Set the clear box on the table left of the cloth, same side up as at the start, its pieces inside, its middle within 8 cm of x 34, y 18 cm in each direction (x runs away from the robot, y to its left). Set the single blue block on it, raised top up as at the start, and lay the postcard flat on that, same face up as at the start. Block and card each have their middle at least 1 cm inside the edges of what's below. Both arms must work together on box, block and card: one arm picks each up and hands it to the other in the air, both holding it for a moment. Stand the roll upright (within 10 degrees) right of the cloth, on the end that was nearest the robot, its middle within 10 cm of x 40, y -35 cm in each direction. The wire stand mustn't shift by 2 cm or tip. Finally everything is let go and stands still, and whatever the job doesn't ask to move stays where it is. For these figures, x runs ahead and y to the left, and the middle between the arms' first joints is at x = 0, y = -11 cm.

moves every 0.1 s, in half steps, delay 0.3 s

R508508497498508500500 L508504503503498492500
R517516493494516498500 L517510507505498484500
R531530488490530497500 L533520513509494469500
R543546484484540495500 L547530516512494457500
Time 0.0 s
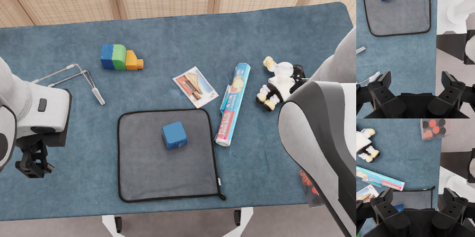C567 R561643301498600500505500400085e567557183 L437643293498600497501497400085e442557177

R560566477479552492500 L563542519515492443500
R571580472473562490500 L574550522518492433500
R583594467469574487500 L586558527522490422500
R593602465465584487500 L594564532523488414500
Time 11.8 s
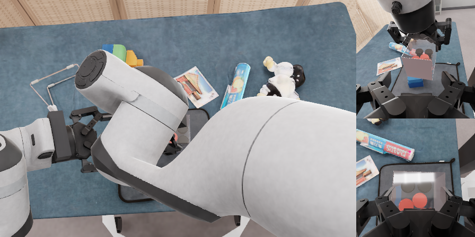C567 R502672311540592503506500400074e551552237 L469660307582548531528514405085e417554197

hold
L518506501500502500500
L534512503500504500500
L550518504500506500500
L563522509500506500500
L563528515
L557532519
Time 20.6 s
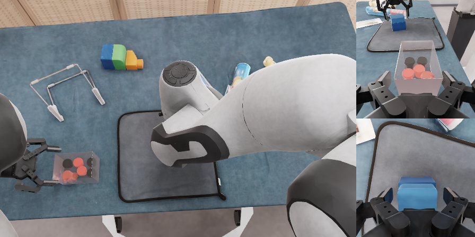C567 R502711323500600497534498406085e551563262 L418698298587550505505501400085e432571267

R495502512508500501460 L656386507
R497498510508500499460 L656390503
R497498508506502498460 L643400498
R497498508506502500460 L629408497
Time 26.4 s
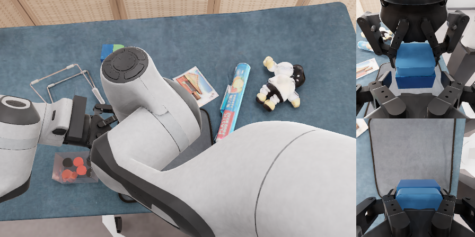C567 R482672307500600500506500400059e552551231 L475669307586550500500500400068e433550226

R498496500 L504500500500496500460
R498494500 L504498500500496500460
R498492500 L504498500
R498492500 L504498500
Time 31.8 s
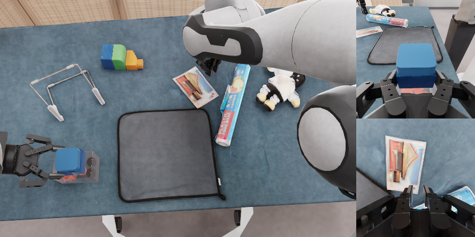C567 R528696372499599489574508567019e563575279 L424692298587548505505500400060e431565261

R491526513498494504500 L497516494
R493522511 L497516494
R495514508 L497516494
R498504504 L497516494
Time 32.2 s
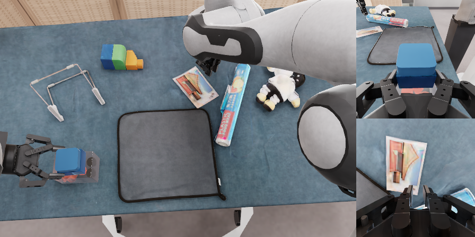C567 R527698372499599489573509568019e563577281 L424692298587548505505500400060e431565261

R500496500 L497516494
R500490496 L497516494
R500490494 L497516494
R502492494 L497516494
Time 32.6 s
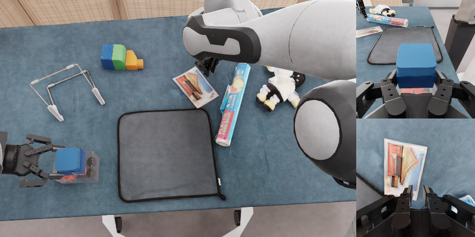C567 R526700374497599488572510569019e563579283 L424692298587548505505500400060e431565261

R502494494 L497516494
R504494494 L497516494
R504494494 L497516494
R504494494 L497518494500500506525
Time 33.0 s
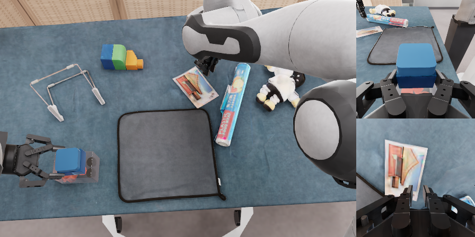C567 R526700374497599488572510569019e563579283 L424692298587548505505500400060e431565261

R504496494 L497520494500500506525
R502498494 L497520494500500506525
R502500494 L497518494500500504519
R502502494 L498510496500498504507
R502502494 L498500498
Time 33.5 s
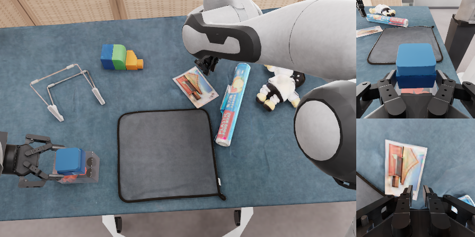C567 R526699374498599488572510569019e563579282 L424693297587549504505500400078e431565261

R502502496 L498496500
L502492500
L502492500
L504492500
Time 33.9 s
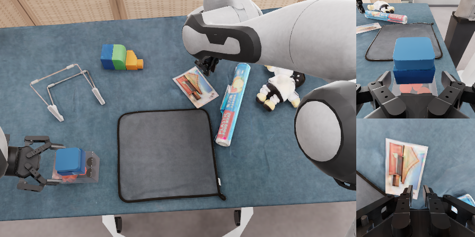C567 R526699373498599488572510569019e563579282 L424695297586550504505500400084e431566263

L500468500
L498444500
R498502504 L492404497
R498502504 L487370493
L527366516498494502500
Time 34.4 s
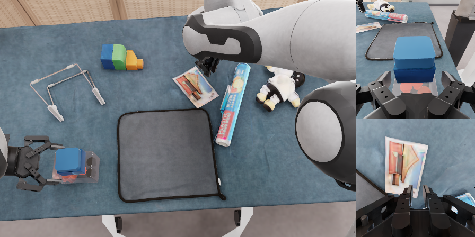C567 R527699373498599488572510569019e563578282 L423694298586550505505501400084e431565260

L567376542498484504500
L617414568495478508460
L650450577495474510460
L668472586495472508460
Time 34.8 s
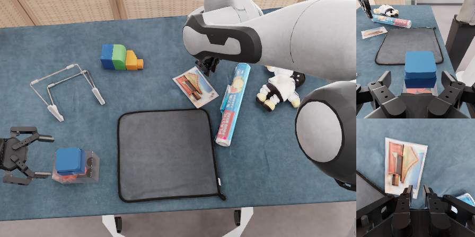C567 R527699373498599488572510569019e563578282 L421679303585552509510501400084e431558248

L669486588495470508460
L661496589493468509460
L651500591491468509460
L639512588491470509472
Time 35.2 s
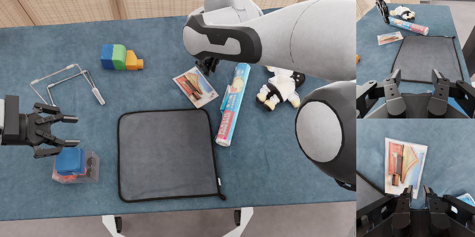C567 R527699373498599488572510569019e563578282 L443674318579558520523501403042e433552233

L628524583493474509487
L612544581493478509500
L600564582493480509500
L591584586491482511500
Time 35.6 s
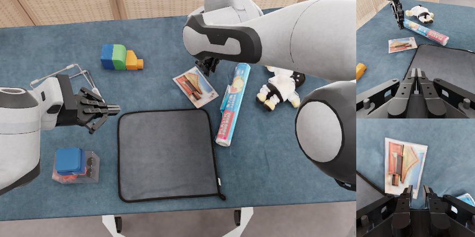C567 R527699373498599488572510569019e563578282 L465674332572562531539501408001e439552233

L589598588491482511500
L587602587493486511499
L585600585495486512499e594568602
R504520498498502500500 L574590576497490510499e577568589
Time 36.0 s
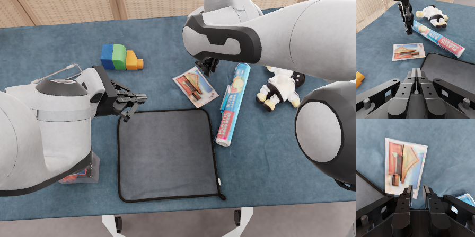C567 R526699373498599488572509569019e563578282 L480681342567564537549500413001e449555242

R510542495 L565580568499494508499
R510556495 L553570561
R510564497 L543564558
R506562498 L542562556
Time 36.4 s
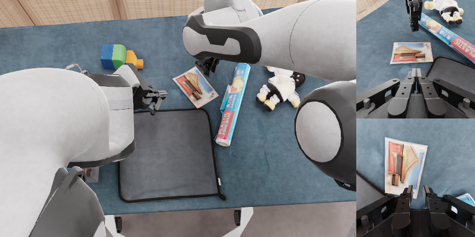C567 R527700373498599488572509569019e563579282 L493694351562568539554499416001e461563254

R502556502 L546562552
R500544504 L542556548
R500536504 L539550543
R500522506 L531540537
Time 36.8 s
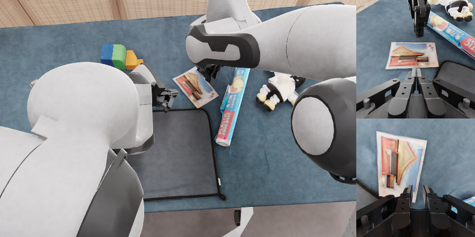C567 R528709372497599487572511568019e564582285 L500703356561568539554499416001e468570261

R499512508 L525530534
R499506508 L516518527
R501502508 L510510521
R501502508 L505504516
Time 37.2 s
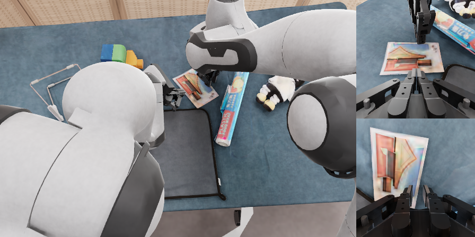C567 R528713371497599487572511568019e563584286 L505709360561569539554499416001e472576265

R501502508 L503500514
R499502508 L503500512
R499502508 L503500512
R498502506 L503500510
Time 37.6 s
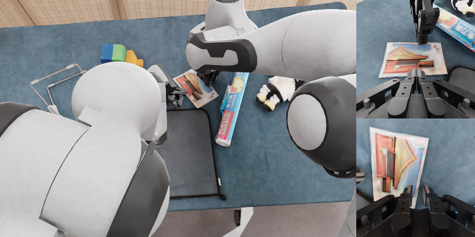C567 R528713371498599487572510569019e563584286 L506711361561569539554499416001e473578266

R498504506 L503502506
R498504504 L502504504
L502504500
hold
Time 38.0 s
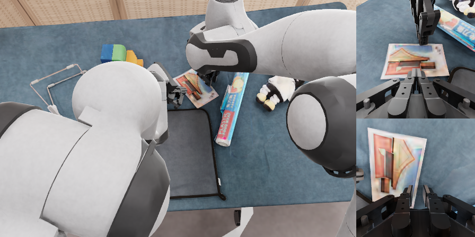C567 R529713372498599488572510568019e563584286 L506710362561568540554501416001e473578267

hold
R500496498
R500496496
R500496496
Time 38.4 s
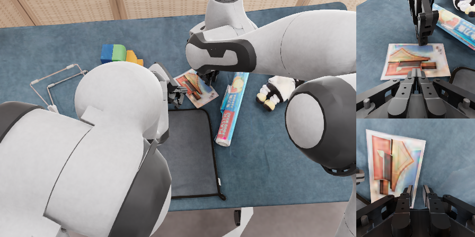C567 R528714373498599488572510568019e563585287 L506711362561569540554501416001e473579267

R500496496
R500496496
R500496496
R500498496
R502498496
R502498498
R502498498
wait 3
R500498500 L502502504
R500502500 L503510510
R500506500 L503510510
R500510500 L503512508
R500512500 L502514506
R500516500 L502516506
R498518500 L502516506
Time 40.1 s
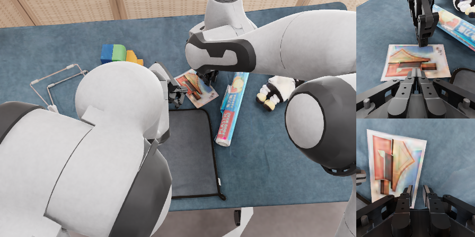C567 R528714373498599488572510568019e563585287 L507711363561568540554501416001e473579267

R498522500 L502518506
R498524500 L502516504
R498526502 L500512504
R498528502 L500506502
R498528504
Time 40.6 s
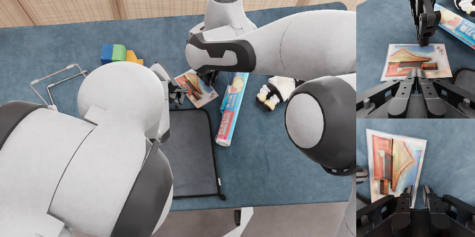C567 R528714372498599487572510568019e563585287 L507712363560569540554501416001e474580268

R498528506 L502502502
R498528506
R494528503 L500504500
R492528501 L500506500
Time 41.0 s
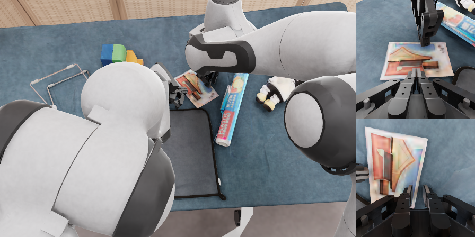C567 R528715372499599487572510568019e563586287 L507713364560569540555501416001e474581268

R488530499 L500506500
R484530497 L502506500
R482530495 L502504500
R480530494 L502504500
R479528492 L502504500
R477528492 L502504500
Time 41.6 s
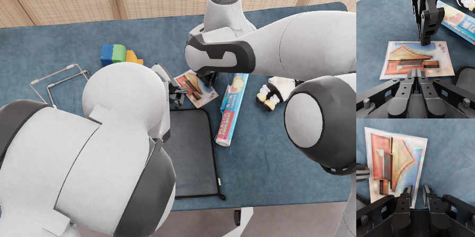C567 R528715372499599487573510568019e563586287 L507714364560569540555501416001e474581268

R475524490 L502504500
R471522488 L502504500
R469522487 L502506500
R467520485 L502506500
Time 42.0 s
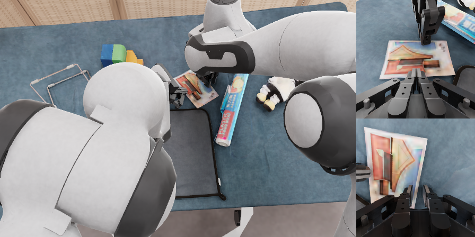C567 R528715372499599487573509568019e563586287 L506714364560569540555501416001e475581269

R467520485 L502508500
R469524485 L502508500
R473522486 L502508498
R473524484 L502508498
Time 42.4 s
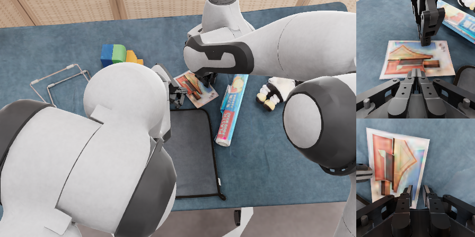C567 R527715371500599487573509568019e563586287 L507714364560569540555501416001e475581269

R471528484 L502508498
R467530481 L502508498
R465532481 L502508498
R464532479 L502508498
R464532479 L502506498
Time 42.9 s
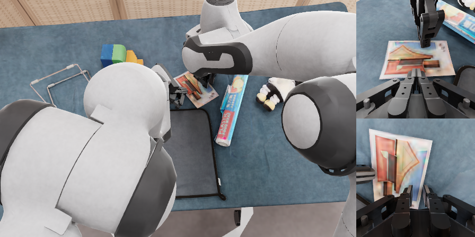C567 R527715371500599487573509568019e562586287 L507714364560569540555501416001e475581269

R464530479 L502506498
R464530479 L502506498
R464528479 L502506498
R464528479 L502504498
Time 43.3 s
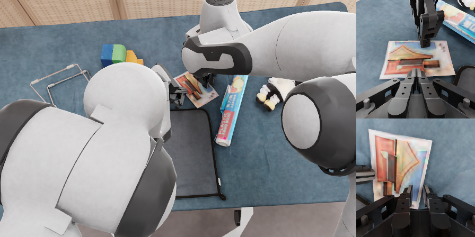C567 R526715371500599487573509568019e562586287 L507714364560569540555501416001e475581269

R464526479 L502504498
R464524479 L502504498
R464524479
R464522479 L502502498
R464522479
R464520479
R464520479
R464520479 L502500498
R464520479
R460512477502500504500
R456504476
R456490476502500506500
R456478474499500508500
R454466474501500510500
R454456470501500512500
R455456466505500518500 L504500496
R457460462510502525500 L506500497
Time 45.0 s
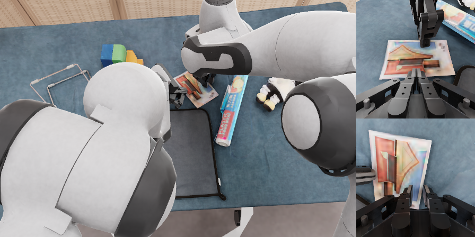C567 R526714372500599488573508568019e562585287 L506714364560569541555501416001e475581269

R459470461513502531500 L508500495
R463482459517502536500 L508500495
R467490461515508537500 L511502493
R469494461511516537500 L511502493
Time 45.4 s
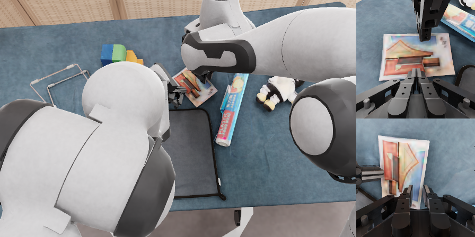C567 R524708372495600493574509567019e565581284 L505714365560569541555502417001e474581269

R471496465503532538500 L511502493
R473498468495544538500 L511502493
R475498468488538543500 L511502493
R475498468482526547500 L511502493
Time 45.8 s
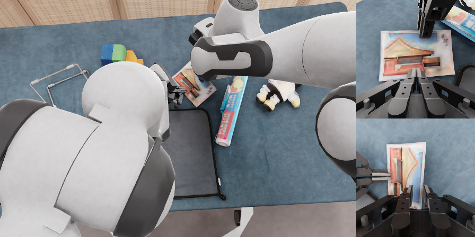C567 R523705372479598502578516561019e570577280 L505714365560569541555502417001e474581269

R478498474481514555507 L511502493
R491502487483508563507 L507502493
R500504498486504569506 L504502494
R502508506488502575500 L500502496
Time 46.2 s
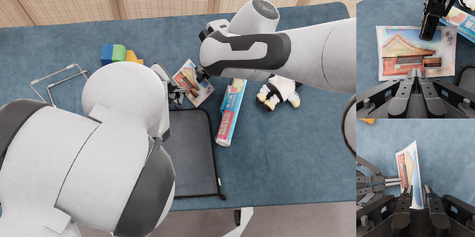C567 R519703368460591500582536545020e579577279 L506714364560569541555501416001e474581269

R498516522488502567500
R491524535487502557500
R486528543486504547500 L498494498
R478528542487504541500 L498486498
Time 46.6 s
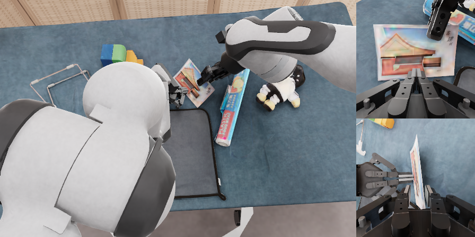C567 R521702365435575492567562540026e593584280 L507714364561568540555501416001e474581269

R477520534492504529500 L498478498
R482514527498502522500 L498470498
R484508521501502514474 L498464498
R485502515503502510474 L498458498
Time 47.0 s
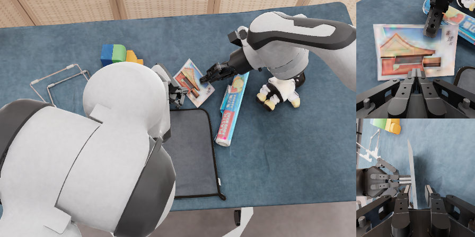C567 R522705368423562487556576533026e601595284 L507714364561568540555501416001e474581269

R487502511503502508476 L496452498
R487502509503502508492 L494450498
R497490512 L483440487
R503472512 L470434475
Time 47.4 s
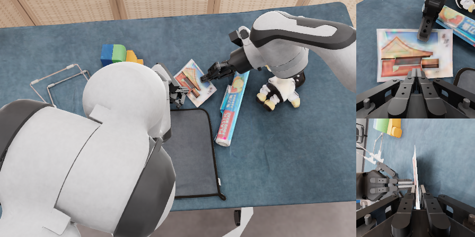C567 R521704370420559487552579533003e602599285 L507713365561568541554502416001e474581268

R505474512 L447414460492498499499
R505478508 L432396446486496495499
R505448490498502506497 L417370435471488486540
R504416474495504512497 L410352424458482476540
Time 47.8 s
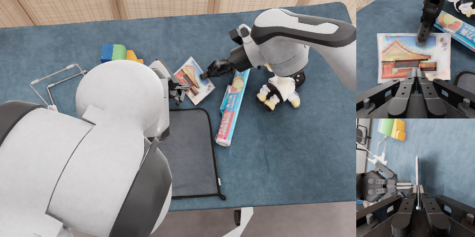C567 R520703371419558488551579533002e602599285 L506708364561568540553502415001e472577266

R485392433488508523497 L407338416442474467540
R471386393481512531497 L405334410433470462528
R458396356477512536497 L405334406427466458516
R449410333477512538497 L408338404423464458500
